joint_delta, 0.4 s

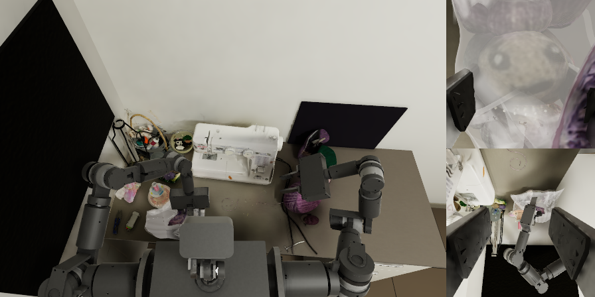R joints 153 -65 78 102 95 -110 -20, 337 -266 292, 6 77 -64, -100 9 0, 48. L joints -27 101 58 -73 16 -63 -40, 296 99 61, -30 -2 -96, -4 100 0, 55. Camera -88 -33 1230, 53 0 -85, -1 -100 0

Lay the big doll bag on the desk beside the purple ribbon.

R500500500500500500500499 L503512498542387521321460
